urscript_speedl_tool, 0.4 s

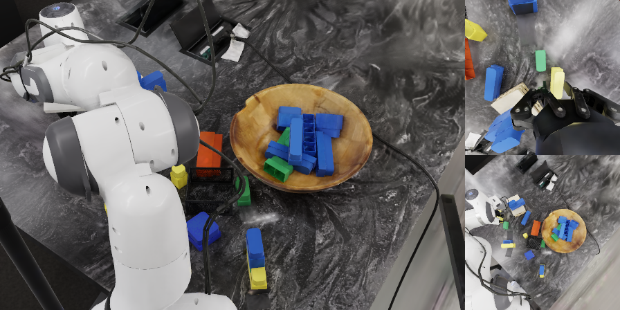R -361 982 912, -2 100 -1, -100 -2 -9, 50. Camera 1070, 0 77 64, 100 0 0

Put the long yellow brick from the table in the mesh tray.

speedl(in_tool([-0.020, 0.022, 0.006, 0.00, 0.00, -0.01]), a=5)
rq_move(112)
